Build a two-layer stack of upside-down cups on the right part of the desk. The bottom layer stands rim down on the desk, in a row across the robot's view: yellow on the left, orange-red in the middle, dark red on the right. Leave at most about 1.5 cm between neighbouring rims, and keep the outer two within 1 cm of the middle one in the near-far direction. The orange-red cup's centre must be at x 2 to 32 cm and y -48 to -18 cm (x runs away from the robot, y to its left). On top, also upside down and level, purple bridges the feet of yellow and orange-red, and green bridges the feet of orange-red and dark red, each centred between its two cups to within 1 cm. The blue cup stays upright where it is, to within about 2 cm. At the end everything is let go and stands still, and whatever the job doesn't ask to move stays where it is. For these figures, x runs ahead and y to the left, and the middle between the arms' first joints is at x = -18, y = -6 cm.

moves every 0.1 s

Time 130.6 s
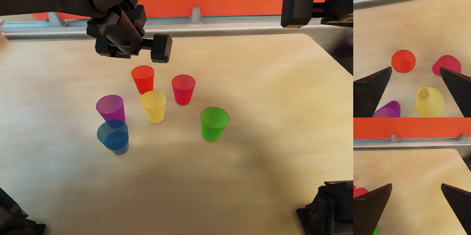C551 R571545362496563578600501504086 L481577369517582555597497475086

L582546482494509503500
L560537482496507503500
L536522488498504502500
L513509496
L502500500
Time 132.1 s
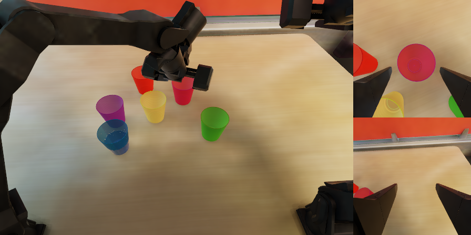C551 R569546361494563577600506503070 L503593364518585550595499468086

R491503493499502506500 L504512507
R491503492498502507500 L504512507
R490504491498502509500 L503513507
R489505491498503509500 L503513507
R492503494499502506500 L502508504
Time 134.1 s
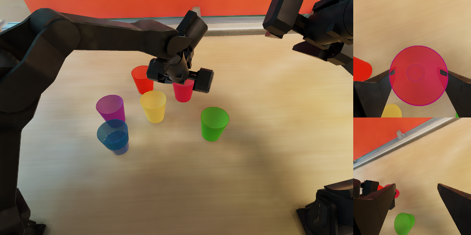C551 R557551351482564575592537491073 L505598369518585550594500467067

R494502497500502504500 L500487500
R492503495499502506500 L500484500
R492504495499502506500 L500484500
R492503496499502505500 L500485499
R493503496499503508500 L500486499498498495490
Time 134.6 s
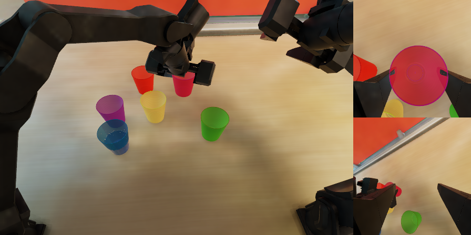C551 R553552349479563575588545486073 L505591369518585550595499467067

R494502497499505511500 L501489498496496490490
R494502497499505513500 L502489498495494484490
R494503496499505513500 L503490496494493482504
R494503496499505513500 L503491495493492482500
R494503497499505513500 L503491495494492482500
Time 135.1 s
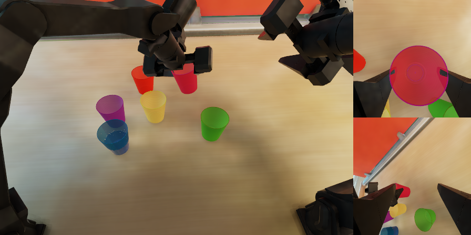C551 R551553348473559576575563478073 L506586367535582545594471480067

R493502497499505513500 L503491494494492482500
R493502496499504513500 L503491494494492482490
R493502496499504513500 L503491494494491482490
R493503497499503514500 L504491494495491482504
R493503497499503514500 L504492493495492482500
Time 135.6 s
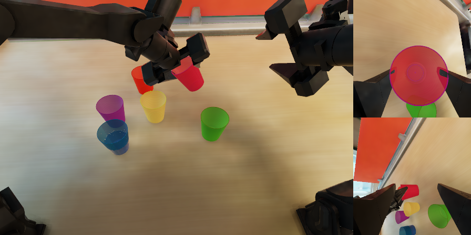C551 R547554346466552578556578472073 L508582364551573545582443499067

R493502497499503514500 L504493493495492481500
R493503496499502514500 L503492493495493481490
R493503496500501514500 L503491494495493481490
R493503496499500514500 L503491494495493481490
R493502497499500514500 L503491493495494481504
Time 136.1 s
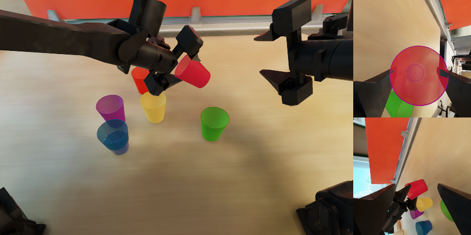C551 R544555345457544579535589470073 L510578361566558548559420514067

R493502497499499514500 L503491493495494480500
R493501497500499514500 L503491493495495480500
R493502497499498514500 L504491493495496480490
R493502497499498513500 L503491493495497480490
R493502496498497513500 L503490493494498480504
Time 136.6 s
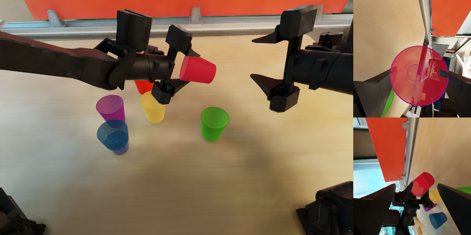C551 R541556343446533577514594469073 L512574358579537550527407526067

R493502496498496513500 L503491493494499480500
R493503497499497509500 L503491492496500486500
R492503497499498505500 L503492491498500493490
R493503497 L503493492499500497490
R493503497500499502500 L503493493499500497490
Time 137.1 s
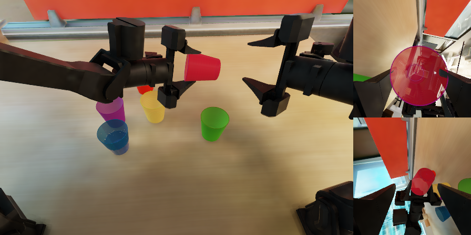C551 R537557342440528575504595468073 L513570354584525548511406531067

R494503498 L503494494499500497504
R495502498499499502500 L502494494499500497500
R496502498 L502494494499500497500
R496502499500500502500 L502495496499500498490
R496503499 L502496496499500498490
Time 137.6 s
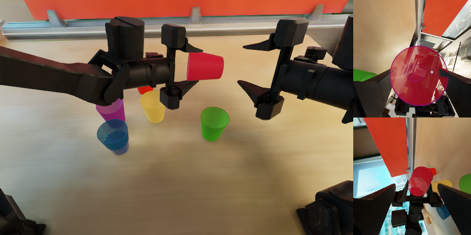C551 R535558341438526574502595468073 L515567351585523548507406533067

R497502499500500501500 L502495497
R497501498 L501496497500500498504
R497501498499499501500 L501495497
R497501499 L500497496499500498500
R497502499500500501500 L501496496499500498490
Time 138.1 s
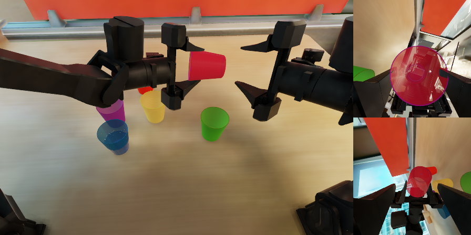C551 R533559340437526573500595467073 L515566350585521548504406533067

R497502499 L501496497
R498502499500500501500 L502495497500500498490
R497502499 L502496497500500498504
R497502499499499502500 L501497496
R496502499 L500497497499499499500
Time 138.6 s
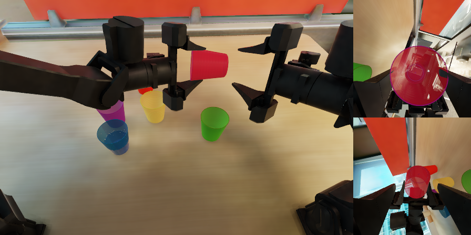C551 R532559340436524573498594467073 L516564348586519548502406534067

R498502499 L501497498499499498490
hold
hold
L500500500500500500504
hold
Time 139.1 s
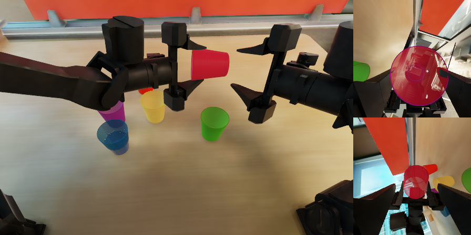C551 R531559339436524573498594467073 L516563348586518548501406535067

R496502504 L503498497
R492503509 L506497493500500500490
R490503511 L508497491
R493501507 L505497495500500500504
R494501506 L504497496
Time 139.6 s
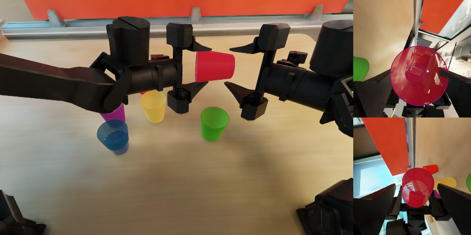C551 R528561343436525573499594467073 L519563345586519548501406535067

R493502507 L505497495
R495501506500500500478 L504498496501500500490
R498500502500500500478 L502500497
R500499500501500500491
R500500500501500500494 L499500500500500500504
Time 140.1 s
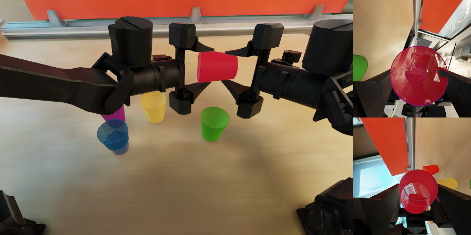C551 R527561344436525573499594467057 L520562344586519548501406534067

R500500500500500500494 L500499500
R500500500500500500494
R500500500500500500504 L499500500500500499519
L499500500500500499519
R505499500 L493501500500500500512
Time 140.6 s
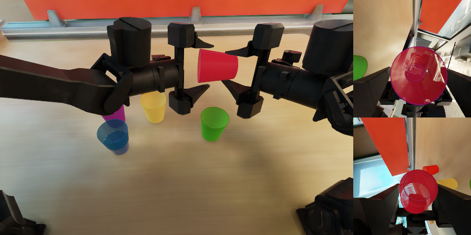C551 R527561344436524573498594467057 L519562344586518548501406534087

R508500500 L488500498
R511501500 L485501498
R511501499 L485501498
R508500499 L490500499
R508501500501499495500 L490501500501501505500
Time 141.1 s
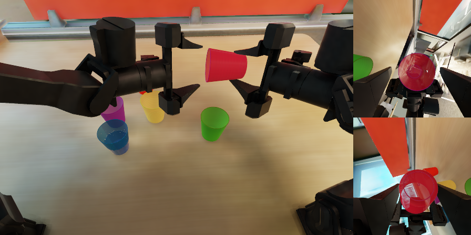C551 R532561345436525573499594467057 L513562344586519548501406534086

R510502500502499490500 L489502500503502510500
R512503501503499484500 L487503502506502515500
R511503501503499482500 L488503504507502517500
R512505502503499480500 L488504505507503519500
R512505503503499480500 L488504505507503519500
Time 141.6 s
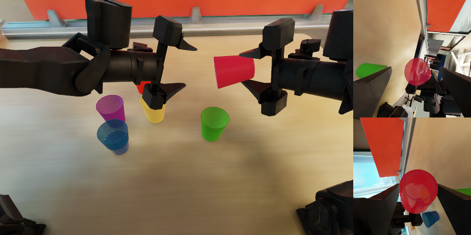C551 R538563345444539573526592472057 L507564345581537546528407525086

R511506502502498480500 L488505506507503519500
R511505502503498481500 L489505506507503519500
R512505503503497481500 L489506506507503519500
R512507503502497480500 L489505507508503518500
R511506503502497480500 L489506508507503518500
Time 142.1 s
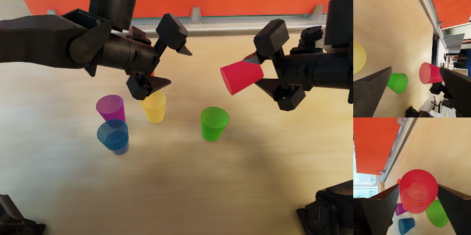C551 R543566346456553572557579477057 L501566347568556547558419511086

R511506503502496481500 L489506507507503519500
R511506503503495481500 L488506507507502519500
R511506503503495481500 L489506508507502519500
R511507503503496481500 L490506508507503519500
R510506503502496481500 L489505508507503519500
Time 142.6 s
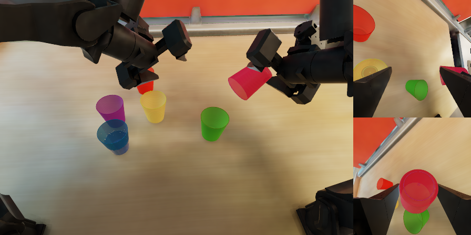C551 R549569348470562572581556486057 L496569351550570551582442499086

R510506503502495481500 L489506508507503518500
R511506503503495480500 L490507508507503519500
R512506503503497486500 L490506509505502513500
R512508503501498492500 L489507509503501508500
R511509503500499495500 L489507509502501504500
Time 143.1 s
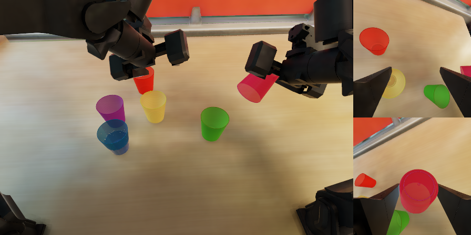C551 R555572349481566573593536492057 L490572355536576555592463492086

R511507504501498495500 L490507509502501505500
R512508504501499495500 L489507509502501505500
R512508504500499495500 L489507510502500505500
R510509503500498495500 L489507509502501505500
R511508503501498495500 L489507509502501504500
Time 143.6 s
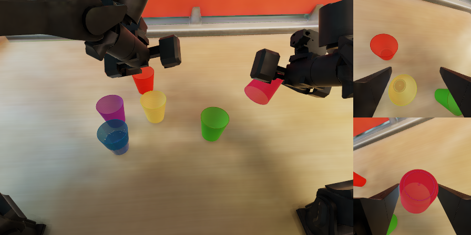C551 R560576351485567573596528495057 L485575359530576557595471489086

R508506502500499497500 L493505506501500503500
R507506502500499497500 L494506506501500503500
R508507503501499496500 L493506507501501504500
R511508504501499495500 L490508509502501505500
R511508503500499495500 L490508510502501505500
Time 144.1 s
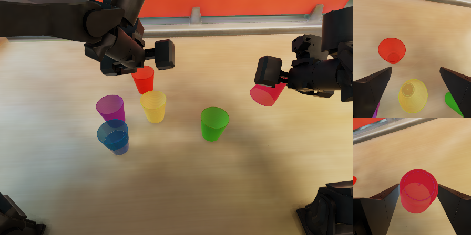C551 R565579352488567574598521496057 L480578363526577558597477487086

R512508503500499496500 L490507510502500504500
R511508503501498496500 L490508509502501504500
R511509504501498495500 L490508509502501505500
R510508504501499495500 L490508509502500505500
R507505502500499497500 L494505506501500503500
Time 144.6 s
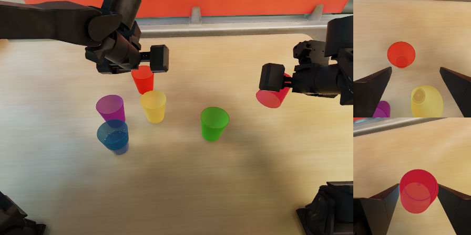C551 R571583354491567574599514499057 L475582367521577560598485485086

R507506501500499497500 L494505506501500503500
R508507502501499497500 L495507507501501503500
R507508502500499496500 L495508507501501503500
R506506502500499497500 L495507506501500503500
R506505501500499497500 L496506505501500503500
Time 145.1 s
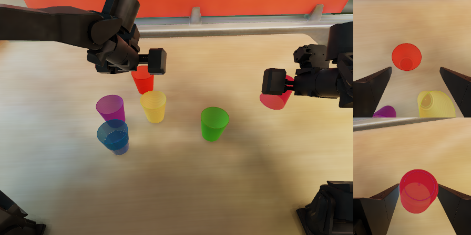C551 R574586355494567574600509500057 L473585370517577561598490484086

R506504501 L496506505501500502500
R505505501500500498500 L497505505501501502500
R504505501501500498500 L497505504
R504504501500499498500 L497504503501500502500
R503504501500499498500 L497504503
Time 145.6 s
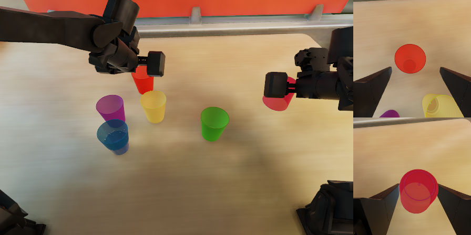C551 R577588355496566575600505501057 L471587372515577562598494483086

R503502501 L498504503501500502500
R502503501500499498500 L498503503
R503504500 L497503503501501502500
R503503501500500498500 L497504503
R504504501 L499505503
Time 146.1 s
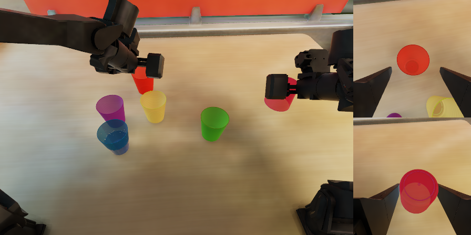C551 R578589356497566575600503501057 L470588373514577563598497482086

R503503501501499498500 L498504503501500501500
R503503500 L498504503
R503504500 L499503503501500502500
R503503501500500499500 L498504503
R502502501 L498502502
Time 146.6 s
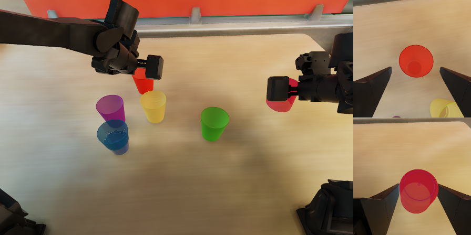C551 R580590356498565576600501502057 L469590374512576564598499483086

hold
hold
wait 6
R502503502 L502505504
R503507504 L502510507
R503508505 L503512509
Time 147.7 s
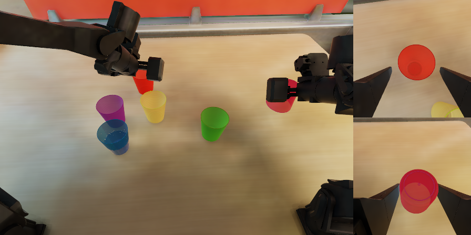C551 R581592357499566576600500502057 L469593376512576563598499482086

R503508504500500499500 L503511509
R502506503 L502506506
R502506503 L502507506
R502508503 L502510507
R503510503 L502512509
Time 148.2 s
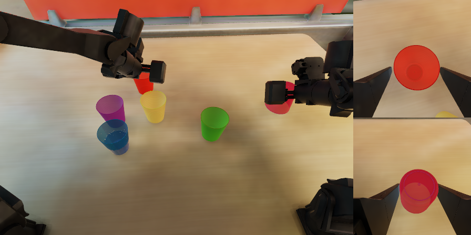C551 R582596359499566575600499502057 L470598379512576563598499482086

R502507502 L501508506
R501507501 L501508505
R501508502 L501510507
R501507501 L501508506
R501503500500499500515 L501504503500500501474
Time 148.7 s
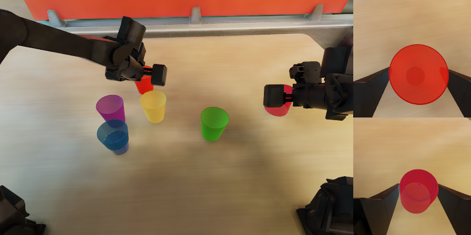C551 R583599360499566576600499502059 L470602382512576563598499482079

R500501500500499500515 L501499500500500501474
R500500500500500500510 L500500500500500500488
L500499501500500500494
L500500500500500500494
L500499500500500500494
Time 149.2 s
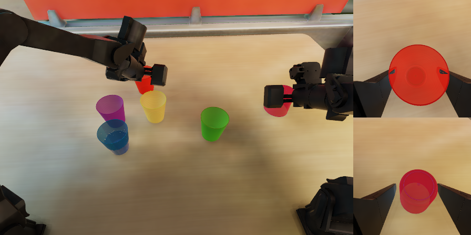C551 R583599360499566575600499503071 L471602382512577563598500482067

L500500500500500500504
hold
R500492499 L502491499499500497500
R500484498 L504485497498499494500
R499476495 L520477490496498489500
R500472494 L534474482495498485500
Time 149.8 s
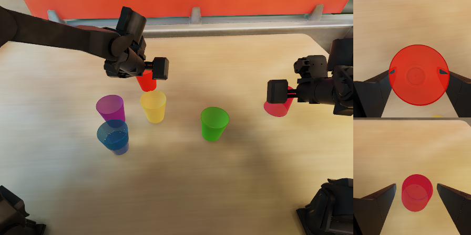C551 R582593358499566575600499503071 L475596380518577561598490485067

R492475494500501506500 L533477484494498484500
R484482494499503512500 L524483488494497484500
R480486494498505517500 L518486491494497484500
R480485495498505518500 L519487490494497484500
R480485495498505519500 L520486490494497484500
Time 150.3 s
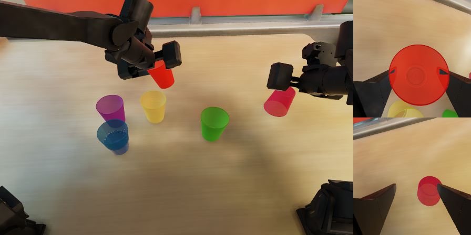C551 R575584356489566574598521495071 L488587374536576555592462492067

R480486495498505520500 L519486490495497484500
R480485495498505520500 L519486490495498483500
R480486494498505519500 L519487490494498483500
R480485494498505519500 L519486490494497484500
R480485495498505520500 L519486490494497484500
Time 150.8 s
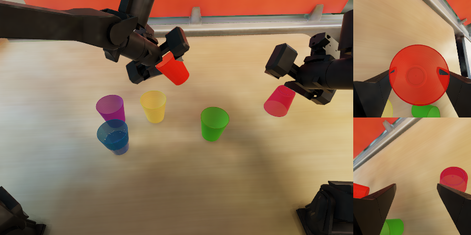C551 R565577353474562574584552486071 L497580369553568551578438502067

R480485495499505520500 L519486490494497484500
R480485495499505520500 L519486490494498484500
R480486494498505519500 L519487490494498484500
R480485494498505520500 L519486491494498484500
R481486494498504520500 L518486491494497484500
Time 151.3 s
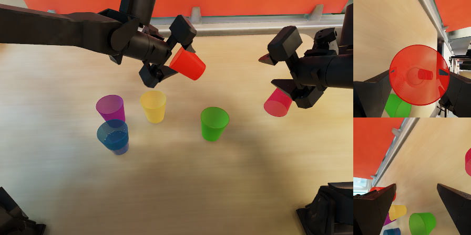C551 R555569351462553576560576477071 L507573365567556548558419513067

R480485494498504520500 L518485490494497484500
R480486495498504520500 L518485490494497484500
R480485495498504520500 L518486490494497484500
R481485495498504520500 L519486490494497483500
R481484494498504520500 L519486490494498484500
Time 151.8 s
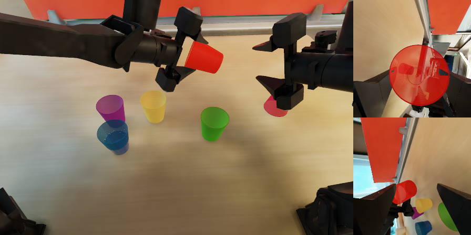C551 R545562348451540577529591471071 L517566360578540548533408524067

R482486494498504520500 L517486492494498484500
R483487495497503520500 L516486492494498484500
R486489496497503520500 L513490493494497484500
R488491497497503520500 L510492494494497484500
R493495498499502512500 L505496497496498490500
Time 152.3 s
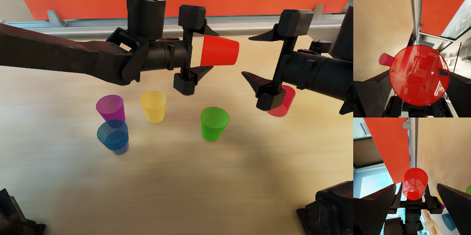C551 R538556346445526579496594467071 L524560357584523549506406533067

R498498499500501504500 L502499500498499497500
L500501501
hold
hold
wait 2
R496502504 L503499496
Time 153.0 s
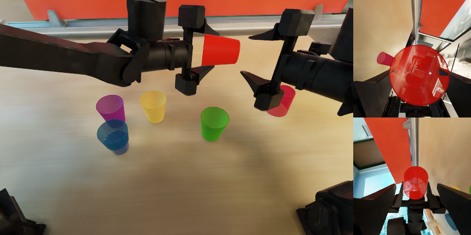C551 R538556346445525580494594467071 L524560357584522549505406534067

R492503509500499499500 L505498492
R490503511 L506497491
R494500507 L504499495
R494501507501500499500 L503499496
R494502509502500499500 L504497494
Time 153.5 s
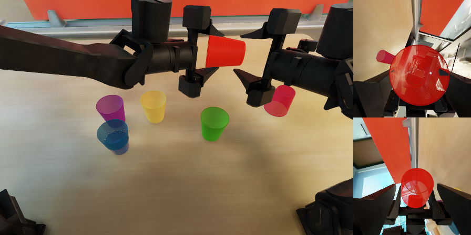C551 R534557351445525580496595468071 L526559353584522549505406534067

R495501506501499499480 L503499495
R499500502500500500480 L501500498
R499500500500500500491
R500500500500500500494
R500500500500500500494
R500499500500500500494
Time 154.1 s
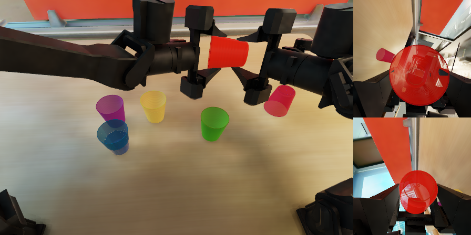C551 R534558352445525580497595468057 L527558352584522549505406534067

R499500500500500500504 L500500500500500499519
L499500500500500499519
R505500500 L493501500500500500512
R510501499 L488500500
R512500498 L485500500
